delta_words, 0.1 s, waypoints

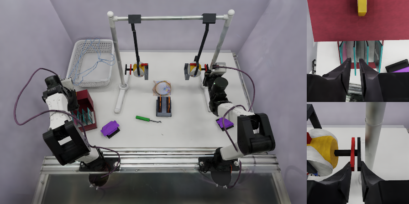R 298 766 623, 0 6 100, 100 -2 0, 17. L -410 830 439, -12 91 41, 96 0 28, 17. Camera 956, 0 87 50, 100 0 0

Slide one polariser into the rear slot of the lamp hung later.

R right 0 tipnear 1 tipright 1 close 17 L left 1 down 1 away 2 tipaway 0 open 1
